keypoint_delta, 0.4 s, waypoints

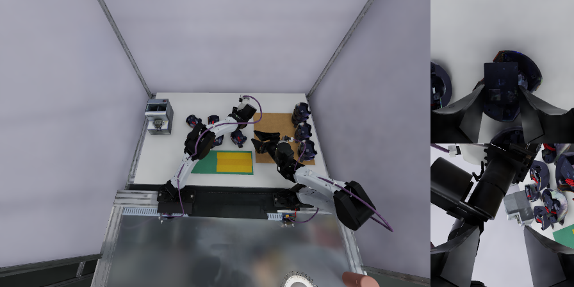R 181 777 455, -37 19 91, -7 97 -23, 57. L 105 890 649, -1 59 80, 98 16 -10, 40. Camera 966, -3 88 47, 100 3 0

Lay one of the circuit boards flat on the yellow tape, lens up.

R498495499505488500496480508 L481429478538509470560545467
